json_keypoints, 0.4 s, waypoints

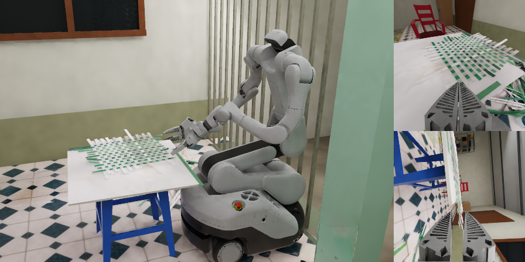R 447 -476 11, 100 4 -6, 7 -11 99, 37. L 503 -136 44, 65 -35 -68, -47 -88 0, 0. Camera 1017 1619 835, -33 -88 -34, -94 35 0
{"right": {"points": [326.9, -481.3, 18.7, 444.6, -473.2, -17.0, 448.5, -479.4, 39.3]}, "left": {"points": [424.8, -94.2, 124.8, 497.9, -145.1, 43.8, 507.4, -127.5, 43.7]}}

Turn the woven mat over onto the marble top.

{"right": {"points": [330.6, -486.3, 8.6, 450.4, -482.1, -19.3, 450.7, -481.8, 34.9]}, "left": {"points": [424.4, -94.9, 123.4, 498.5, -145.0, 42.8, 507.8, -127.3, 42.9]}}
